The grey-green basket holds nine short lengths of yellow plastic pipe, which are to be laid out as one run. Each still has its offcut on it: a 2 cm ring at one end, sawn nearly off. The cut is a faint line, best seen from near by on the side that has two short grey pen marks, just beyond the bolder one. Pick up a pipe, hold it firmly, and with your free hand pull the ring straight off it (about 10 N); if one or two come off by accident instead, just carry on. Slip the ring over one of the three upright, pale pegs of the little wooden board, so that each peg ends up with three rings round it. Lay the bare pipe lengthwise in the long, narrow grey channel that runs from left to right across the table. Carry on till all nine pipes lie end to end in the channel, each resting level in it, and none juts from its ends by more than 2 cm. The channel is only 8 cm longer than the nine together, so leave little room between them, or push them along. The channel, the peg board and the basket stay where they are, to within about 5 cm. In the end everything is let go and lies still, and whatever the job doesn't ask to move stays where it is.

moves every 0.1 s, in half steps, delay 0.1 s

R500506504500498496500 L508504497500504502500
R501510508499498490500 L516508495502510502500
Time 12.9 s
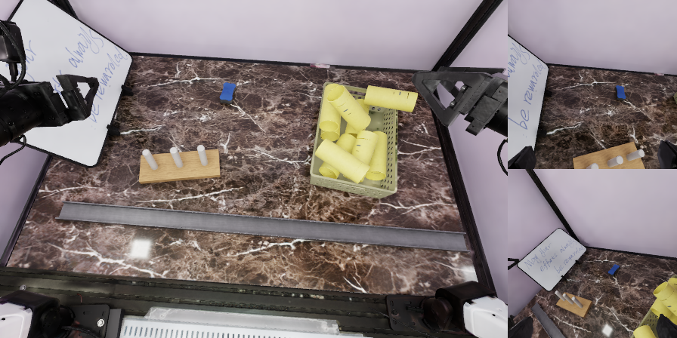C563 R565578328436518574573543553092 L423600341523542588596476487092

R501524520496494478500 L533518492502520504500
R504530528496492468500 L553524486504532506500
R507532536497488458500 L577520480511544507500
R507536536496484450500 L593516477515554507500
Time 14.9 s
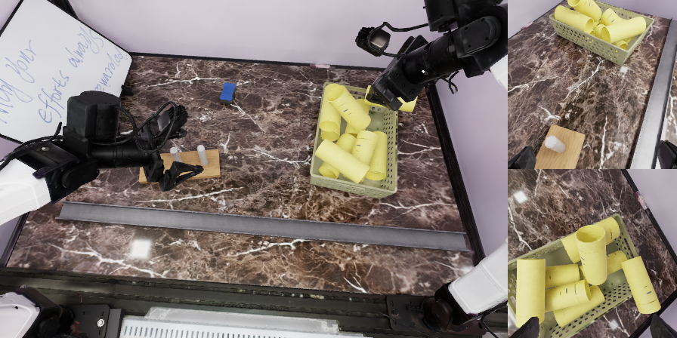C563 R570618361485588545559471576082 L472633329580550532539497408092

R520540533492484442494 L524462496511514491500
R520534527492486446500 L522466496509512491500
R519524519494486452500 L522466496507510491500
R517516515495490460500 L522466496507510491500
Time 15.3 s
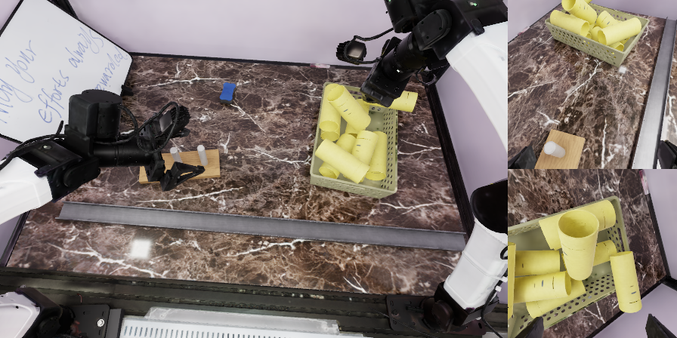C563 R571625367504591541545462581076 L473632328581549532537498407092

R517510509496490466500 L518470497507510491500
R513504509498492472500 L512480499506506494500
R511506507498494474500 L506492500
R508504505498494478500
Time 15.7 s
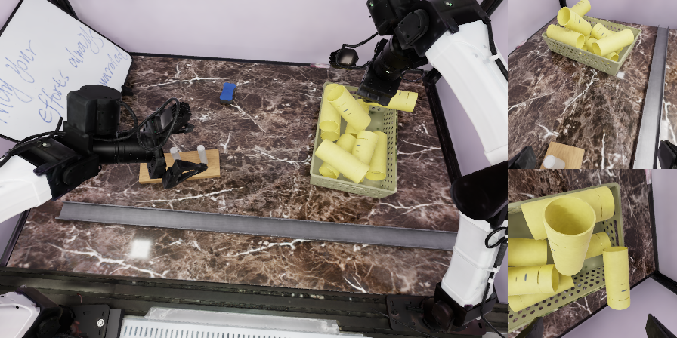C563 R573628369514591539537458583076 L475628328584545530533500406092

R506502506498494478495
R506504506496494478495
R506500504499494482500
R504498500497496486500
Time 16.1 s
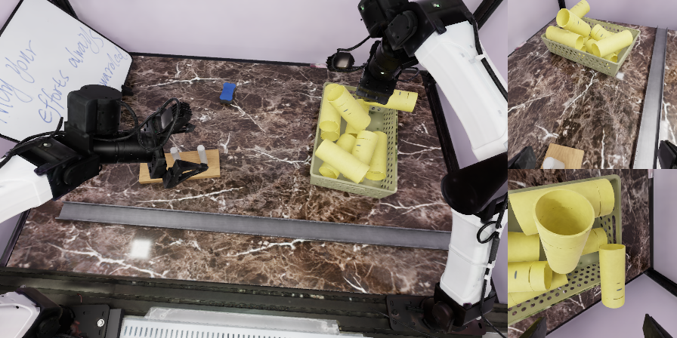C563 R573630371520590539532457584072 L475628328584545530533500406092

R504494494497496490500
R504494494499498492500
R502494494499498492500
R502494494500498494500
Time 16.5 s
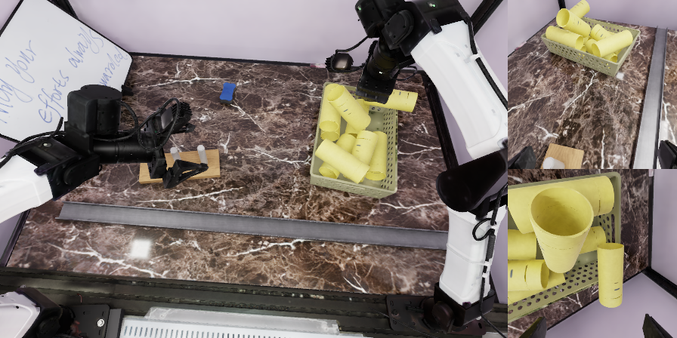C563 R574630371521590539531456584072 L475628328584545530533500406092

R502496494500498494500
R502496496
R502496498
R502496498
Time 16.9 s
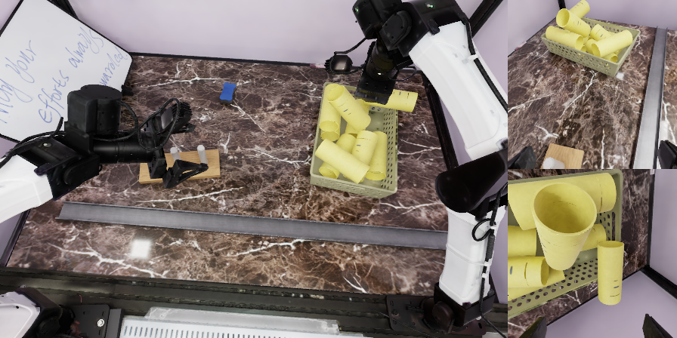C563 R574629371523589539529456585072 L475628328584545530533500406092

hold
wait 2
R511502507
R521508514500502500500
R542518531500504498500
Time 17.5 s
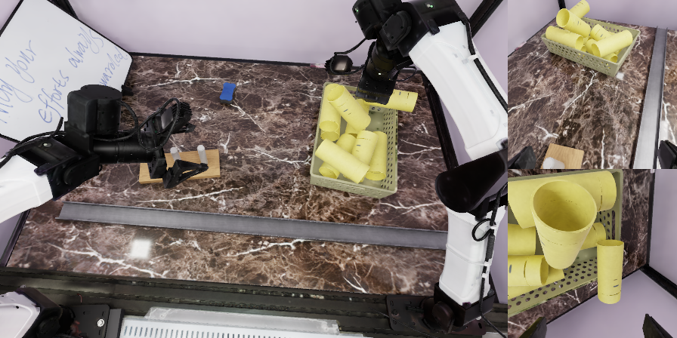C563 R574629371524589539528456585072 L475628328584545530533500406092

R560530548500506496500
R562534550500506496500
R564546557498506496500
R560550558498504496500
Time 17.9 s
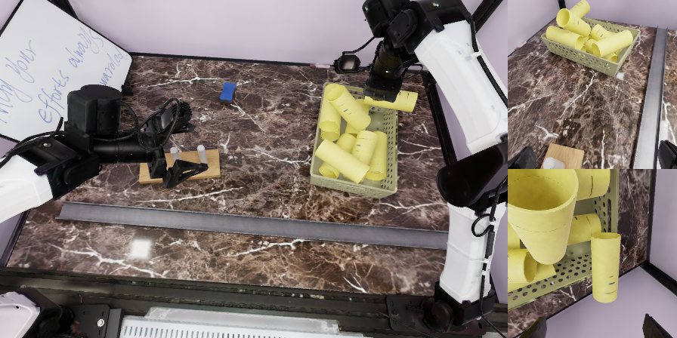C563 R582633375527590536530457585072 L475628328584545530533500406092

R554544556
R548558555498502498500
R548566551496502498500
R533554542
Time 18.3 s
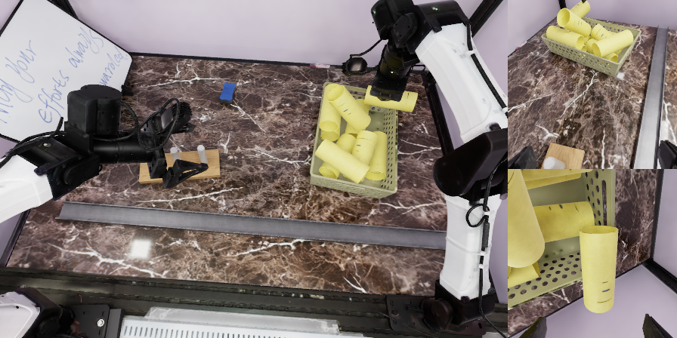C563 R590641381530590533530459586072 L475628328584545530533500406092

R529564538494500500500
R525562534494500502500
R520552531
R522556528494500504500
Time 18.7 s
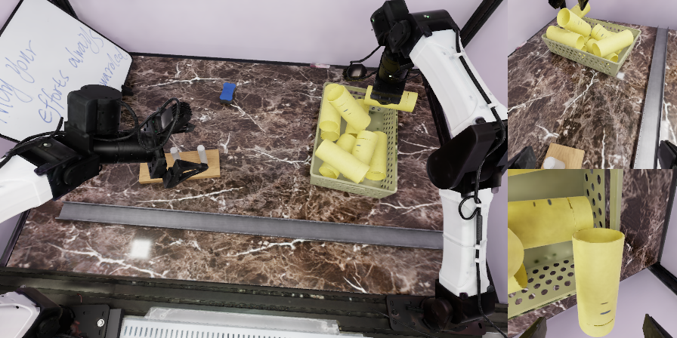C563 R593650384531591528529462588072 L475628328584545530533500406092

R520550525496500504500
R516548525496500504500
R511542519496500506500
R509538517498502506500
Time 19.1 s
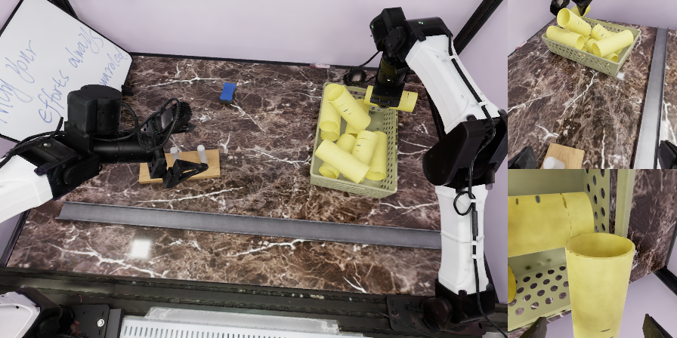C563 R596655386532591526528465589072 L475628328584545530533500406092

R509532517500502506500
R509530517501502508500
R511534515498502506500
R511538513496502506500
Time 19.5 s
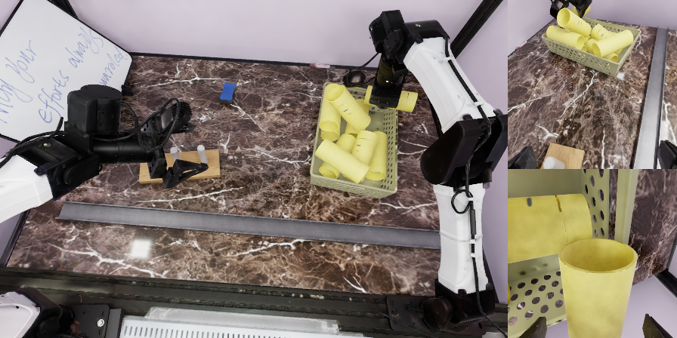C563 R596657387532591526528464589072 L475628328584545530533500406092

R509538513496502506500
R509532513498500506500
R507522512501500508500
R507516512501500508500
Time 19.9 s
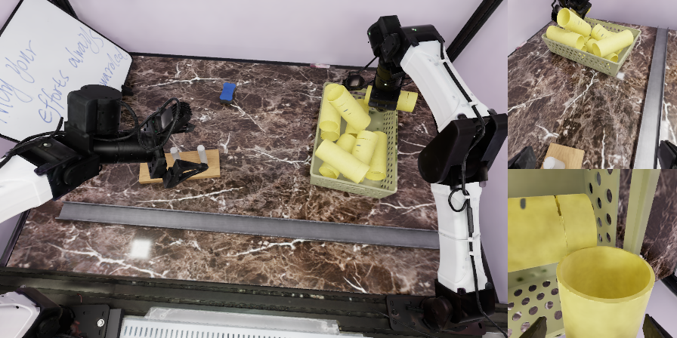C563 R597660388533591525528466590072 L475628328584545530533500406092

R507518508501502508500
R504518504499502508500
R504518504498502506500
R504518502498502506500
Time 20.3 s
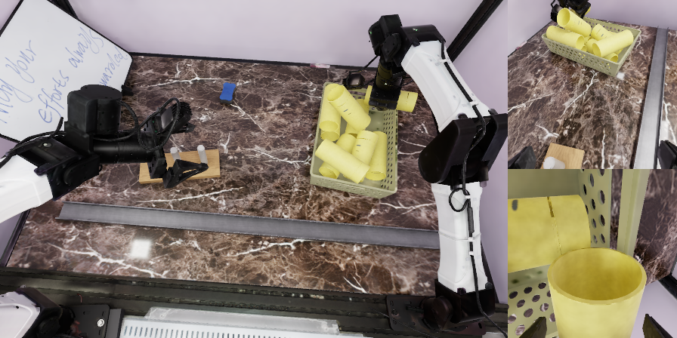C563 R597660389532591526528465589072 L475628328584545530533500406092

R504516502498502506500
R504516502
R500508500
R498506500
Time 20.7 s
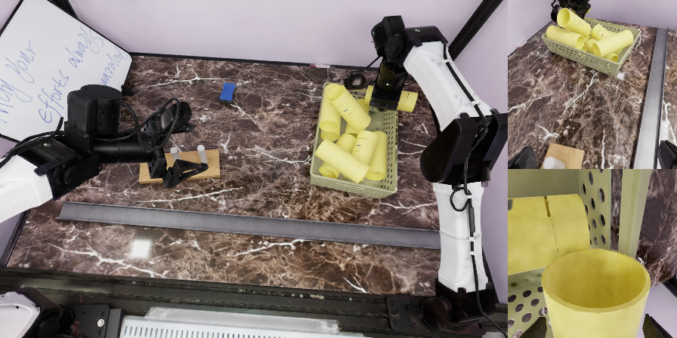C563 R598662389530592525530466589072 L475628328584545530533500406092

R496506498
R498504498
hold
hold
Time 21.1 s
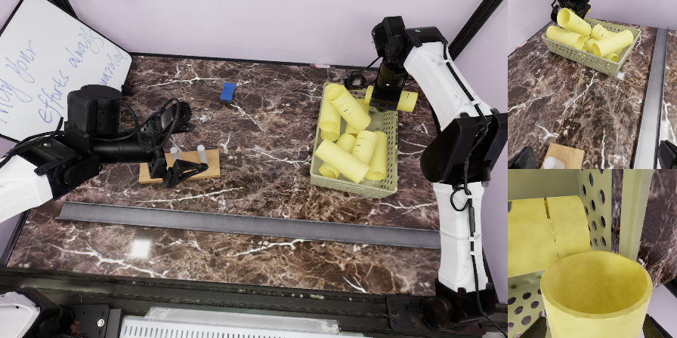C563 R598662389529592525530467589072 L475628328584545530533500406092

hold
R500502500500500498460
R500500500500500498460
R502500500500500498460
R504500500500500498460
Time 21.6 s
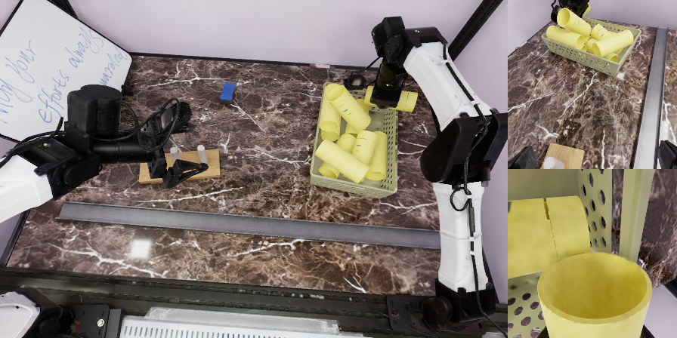C563 R598663389529592525530467589052 L475628328584545530533500406092

R504500500500500498460
R502500500500500498460
R502492500
R502484500504500500490
R502462500508502499490
R502440500512502501490
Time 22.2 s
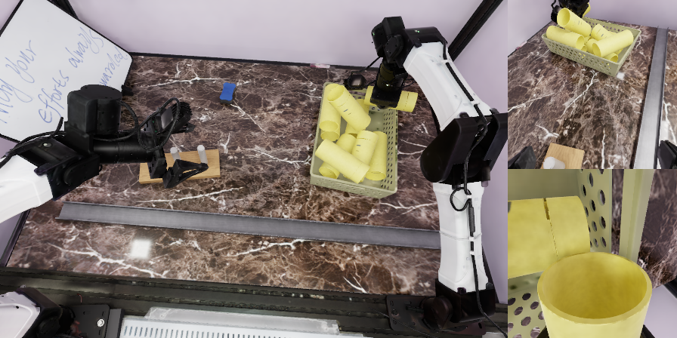C563 R598663389529592525530466589052 L475628328584545530533500406092

R496412498520506505490
R492384497529512510490
R477360492535520517490
R463342493542528525490
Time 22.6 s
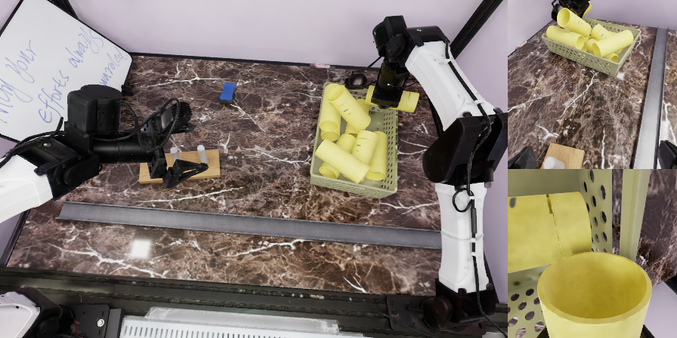C563 R598658388529592527534464587052 L475628328584545530533500406092

R464370495536522523490
R447388486532522528490
R434396481530524532490
R442408480526522528490
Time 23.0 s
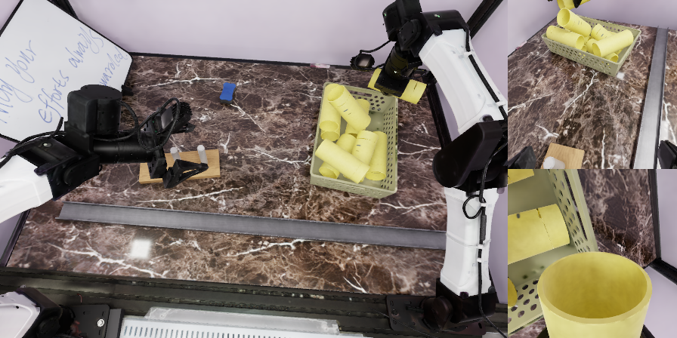C563 R594646387525590535547457577052 L475628328584545530533500406092

R434398477528524532490
R432396471529528536490
R446408474524524530490
R438412468523526534490
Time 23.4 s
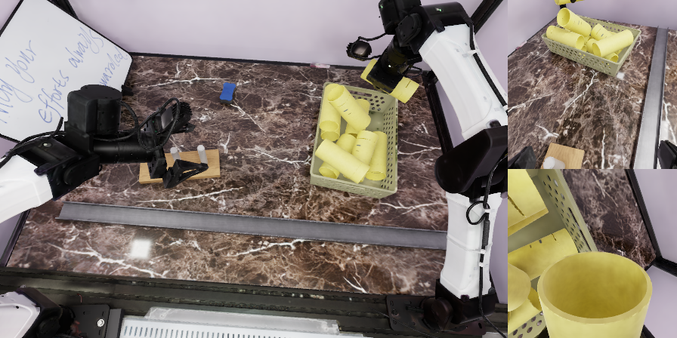C563 R585638385519589541560456567052 L475628328584545530533500406092

R431416465519530539490
R421430462511534545490
R411434456508534550490
R407440459504534554490
